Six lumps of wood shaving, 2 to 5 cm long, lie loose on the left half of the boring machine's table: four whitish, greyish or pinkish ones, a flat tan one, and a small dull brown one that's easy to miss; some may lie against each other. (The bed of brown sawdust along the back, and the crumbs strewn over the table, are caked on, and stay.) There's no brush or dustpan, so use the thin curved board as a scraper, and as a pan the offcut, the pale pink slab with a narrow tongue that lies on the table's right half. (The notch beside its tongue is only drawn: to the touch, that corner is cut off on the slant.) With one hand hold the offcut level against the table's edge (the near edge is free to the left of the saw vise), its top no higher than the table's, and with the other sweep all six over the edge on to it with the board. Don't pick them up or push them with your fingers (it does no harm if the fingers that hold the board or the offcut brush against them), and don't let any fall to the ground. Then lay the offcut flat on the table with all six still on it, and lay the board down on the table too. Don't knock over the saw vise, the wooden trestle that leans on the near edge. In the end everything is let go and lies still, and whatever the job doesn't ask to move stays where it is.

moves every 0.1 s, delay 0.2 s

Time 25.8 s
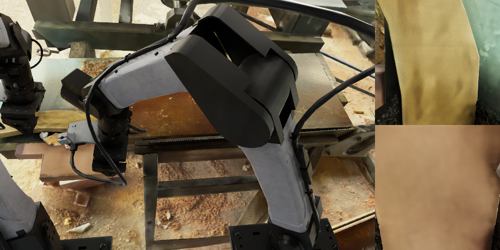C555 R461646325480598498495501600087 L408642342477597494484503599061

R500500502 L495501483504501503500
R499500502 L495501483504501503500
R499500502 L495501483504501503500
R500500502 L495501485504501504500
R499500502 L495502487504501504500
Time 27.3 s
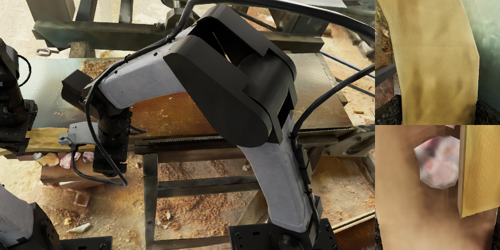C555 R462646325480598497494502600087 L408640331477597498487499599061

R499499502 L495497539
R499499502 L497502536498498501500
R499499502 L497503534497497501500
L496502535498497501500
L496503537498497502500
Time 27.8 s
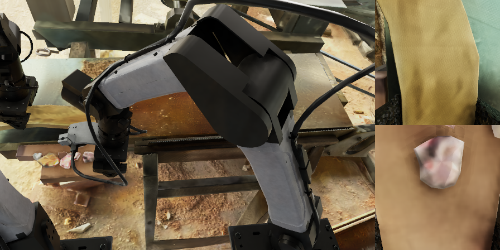C555 R462646325480598497494502600087 L405636348476597500489497599061

L497504533498497502500
L497505530497497502500
L498506524497498502500
L498506514497498502500
L498506511497497502500
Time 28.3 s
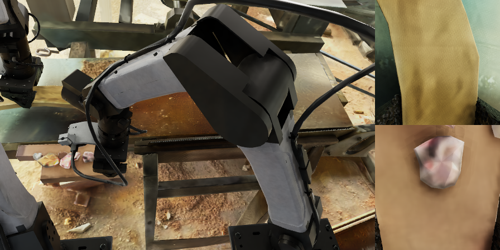C555 R462646325480598497494502600087 L404636363476597502489496599061

L498506510497497502500
L498506512498497502500
L498507511498498502500
L499507510498498502500
L498507510498498502500
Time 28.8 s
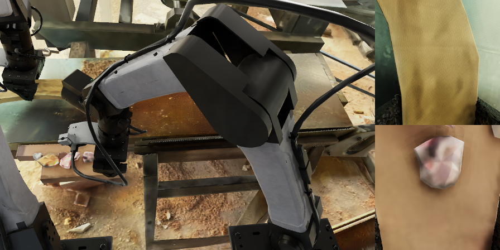C555 R462646325480598497494502600087 L404635367476597501488496599061

L499507511498498502500
L499507510498498502500
L499508507498498502500
L499508503498498502500
L499508501498498502500
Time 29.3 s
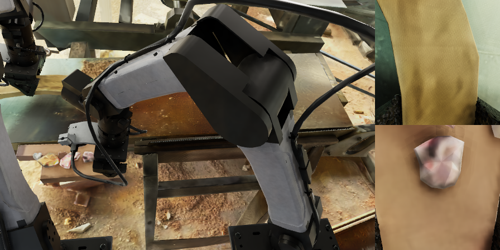C555 R462646325480598497495502600087 L404635370476597501489496599061

L499508502498498502500
L499508502498498502500
L499508502499498502500
L499507502499498502500
L498504501499498502500
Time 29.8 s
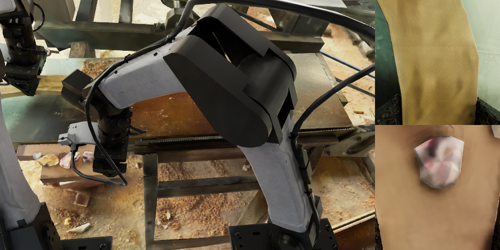C555 R462646325480598497495502600087 L404636370476597499488498599061

L497501502
L497499501
L498498500
hold
hold
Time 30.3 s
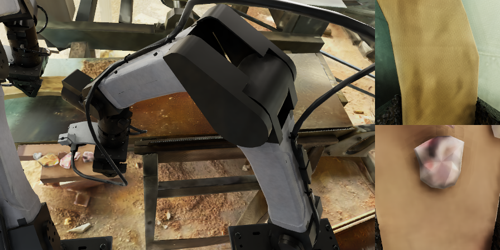C555 R462646325480598497495502600087 L404637371475597499486498599061

hold
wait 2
R499493498 L500502502
R500486497 L500504503
R500476497 L500506504
R500467497 L500508504
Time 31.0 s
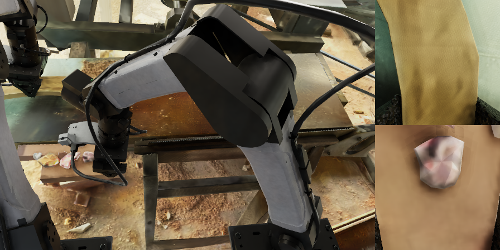C555 R462646325480598497495502600087 L403637371474597498486498599061

R500458500500499500490 L500509505
R502452502 L500508506
R503459513 L500508507
R505469524500499498490 L500507507
R505478535500499498490 L501505506
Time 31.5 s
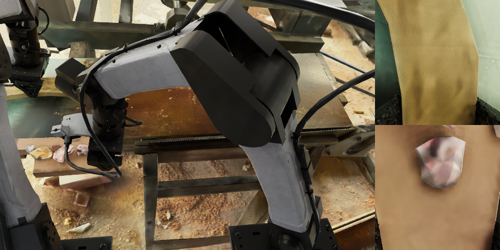C555 R459638327478598497493502600087 L403640372475597497486499599061

R510492528496496494490 L501504504
R514512511491492489490 L501503503
R518526496487491485490 L501502503
R518527482485491485490 L501502502
R516522482486493487490 L500503502
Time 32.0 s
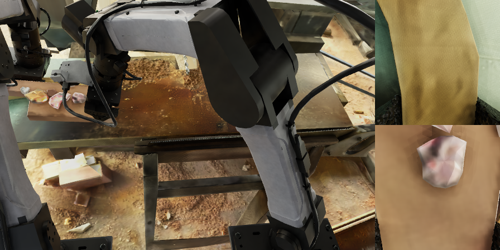C555 R455628353469595510497488599087 L403640373475597498486499599061

R515516483487493489490 L500503502
R512515484487494490490 L500502501
R511515484487496491490
R511515481487498492490 L501501498
R512517478488499493490 L501501497
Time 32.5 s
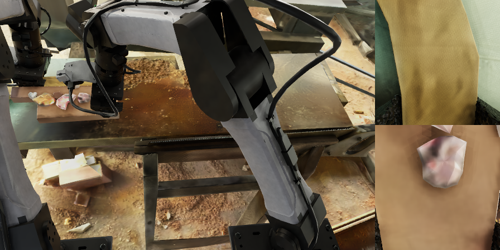C555 R456631358474596507490490599087 L403641374474597499486497599061

R512518477488500493490 L501501496
R511520477488500493490 L501501496
R511523477488500493490 L501501496
R510525478488500493490 L501501496
R508522477488500494490 L501501496
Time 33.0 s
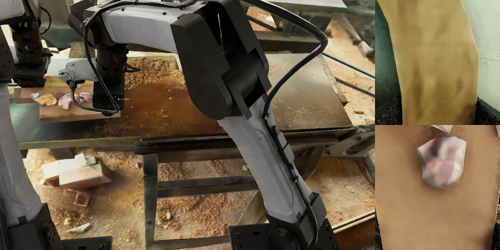C555 R457633360475597506489491599087 L403641375474597500486497599061

R507519476489500494490 L501501497
R506515475489500495490 L500501497
R505513474490500495490 L500501498
R505513474490500495490 L500501498
R505513474490500495490 L500501498
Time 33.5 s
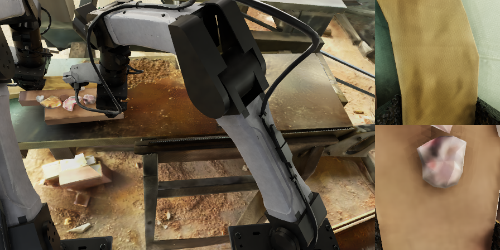C555 R458635360476597505490492599087 L403641374474597499486497599061

R505513475490500495490 L500501498
R506513476490500495490 L500501498
R507511479491499495490 L500501498
R507507481493498495490
R506504484494498496490 L500501502
R504502488496498498490 L500501503
R503501493498498499490 L499501503
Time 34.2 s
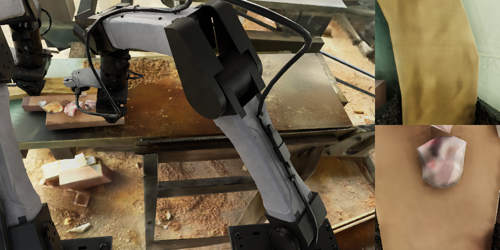C555 R459638356479598499491499600087 L404641373475597497486499599061

R502501497 L499500503
R502500500 L499500503
R502499501 L500500503
R502499501 L499500503
R502499501 L499500504
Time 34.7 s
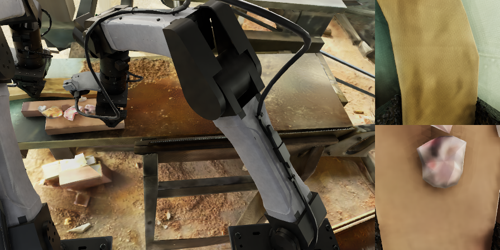C555 R459638355479598497491501600087 L404641373475597497486500599061

R502499501 L499499504
R502499501 L499499504
R502499501 L499499503
R502499501 L500499502
R501499501
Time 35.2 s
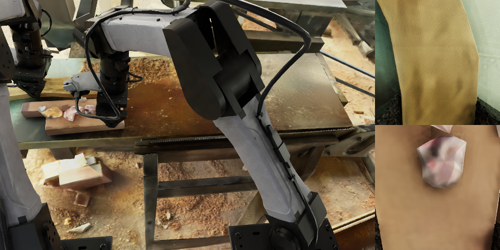C555 R459638354479598497490501599087 L403641373475597498486499599061

R501499501
R501499501
R501499501
R501499501 L500492499
R501499501 L500484497501499500500
R501499501 L500481492501498500500
R501499501 L501478487501497500500
L503478484
L502478485501497501500
L501477488502498501500
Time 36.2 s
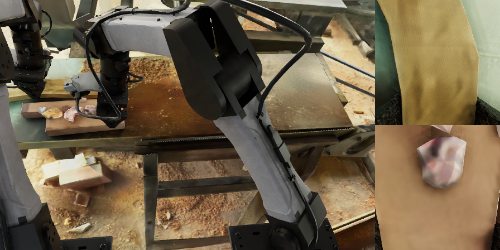C555 R459638354479598497489501599087 L404641371475597496486500599061

L500478490503498501500
L499479490503498501500
L498479492504498502500
L497480497505498502500
L497480497504498502500
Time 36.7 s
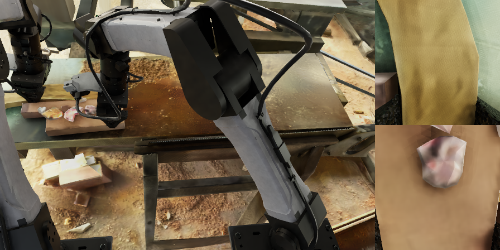C555 R459638354479598497489501599087 L405640367476597495485502599061

L497481497503498501500
L497482497503498501500
L497483504503499501500
L496484511503500501500
L496487516
L496489520502502501500
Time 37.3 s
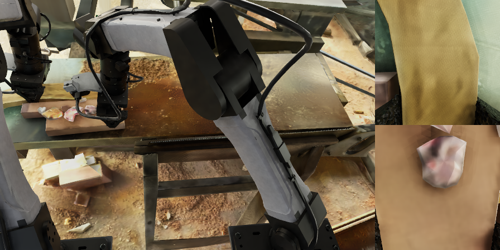C555 R459638354479598497489501599087 L405640367475597496485500599061

L498497514
L500509505496502499500
L501514500494502499500
L501513501495502499500
L501511503497502499500
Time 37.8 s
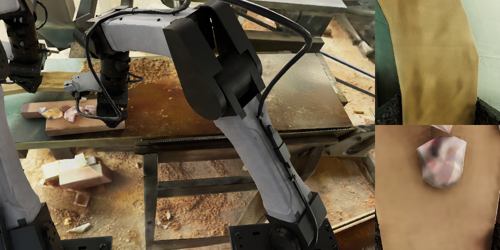C555 R459638354479598497489501599087 L403637373474596501485495599061

L500510503498502500500
L500509504
L501509504
L500509504
L500507504
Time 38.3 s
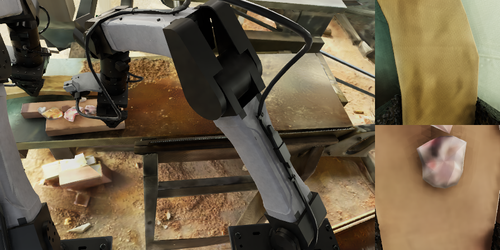C555 R459638354479598497489501599087 L404639373474597499485497599061

L499506504
L500507504
L500506504
L499505504
L499501505
L499498505
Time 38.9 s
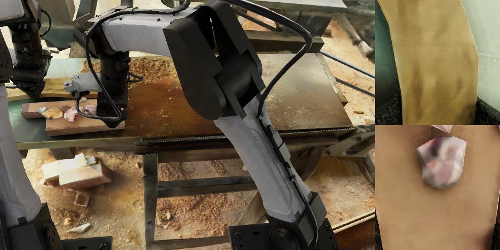C555 R459638354479598497489501599087 L404642372475597497485499599061

L499498503
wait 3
L500492498
L500484496500498500500
L501482491
L502481486499497500500
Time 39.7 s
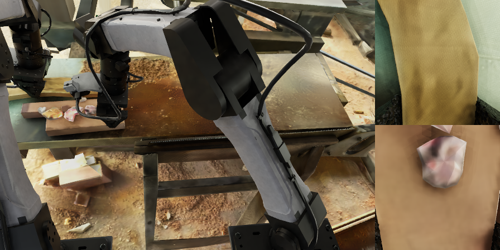C555 R459638354479598497489501599087 L403641374474597499486497599061

L502483483498496500500
L503482480498496500500
L503482478499496500500
L503482479499497499500
L502482480
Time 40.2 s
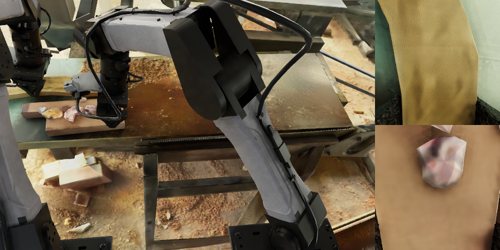C555 R459638354479598497489501599087 L403640373474597498486498599061

L502483481
L503485480
L502484482
L501484487502497500500
L500485490502497500500
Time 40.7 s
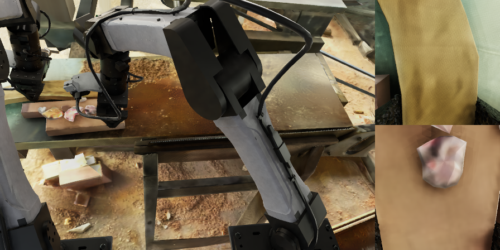C555 R459638354479598497489501599087 L405639368475597496486500599061

L500485492503498500500
L500486492502497500500
L500486492502497500500
L499486493502498500500
L499487494502498500500
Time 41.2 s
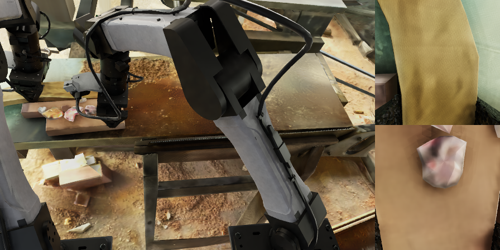C555 R459638354479598497489501599087 L405639367475597496485500599061

L499491495
L500497496
L501502496
L502503497
L502503498
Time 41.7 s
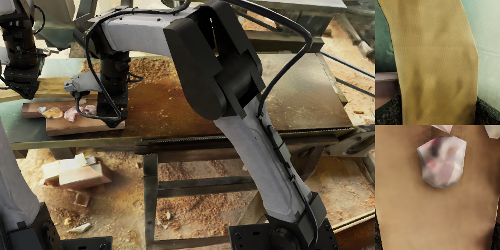C555 R459638354479598497489501599087 L404635366474597499484497599061

L502503498
L501503498
L501503498
L501503498
L502503498
L501503498
L501502498
L501502499
L501502500
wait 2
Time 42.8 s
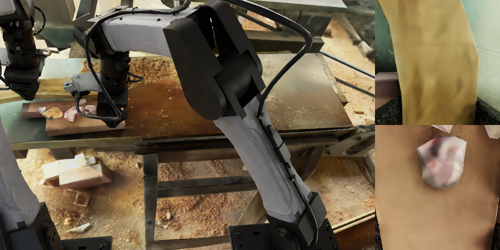C555 R459638354479598497489501599087 L404635366474597498483498599061

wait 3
L500501508
L499501515500502500500
L498503522
L498504525501503501500
L499503519
L500505513
L501506510
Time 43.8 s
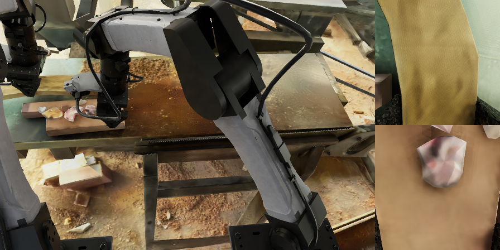C555 R459638354479598497489501599087 L403636371474597498483498599061

L501508510500503500500
L501506510501503500500
L501506510502503501500
L501505511502503501500
L501508511502503501500
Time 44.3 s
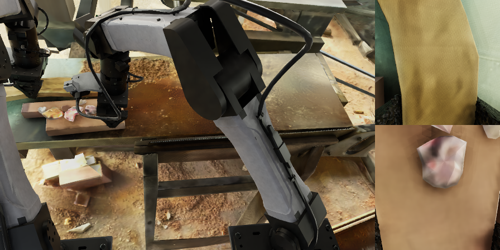C555 R459638354479598497489501599087 L403639371475597496484500599061

L501508511503503501500
L500507511503503501500
L500506512503503501500
L501506510502502501500
L501506510502502501500
L501506510502502501500
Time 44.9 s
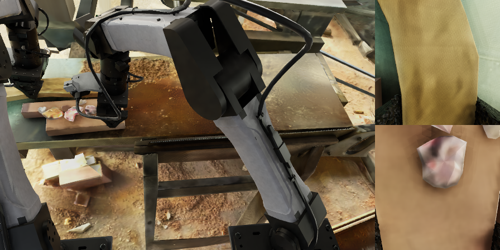C555 R459638354479598497489501599087 L403640371475597496484500599061

L501504510503502501500
L500501509503502501500
L500498507
L499498503
L499498501
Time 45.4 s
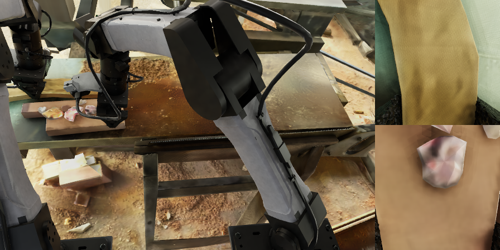C555 R459638354479598497489501599087 L403641373475597498486498599061

L499498501
L499498500
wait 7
R500500500500500500514 L500499500500500500523
R500499500500500500508 L500499500500500500523
R500500500500500500507 L500499500500500500514
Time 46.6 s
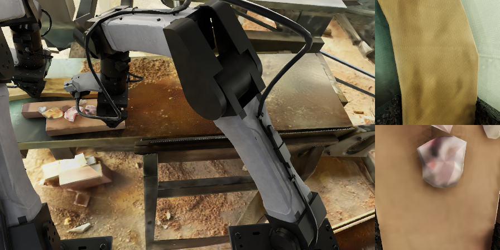C555 R459638354479598497489501599087 L403641373474597498487498599070

L500499500
R499502499
R499503499
R499496499 L500492500
R499489499 L500486500
R501479499 L499475498
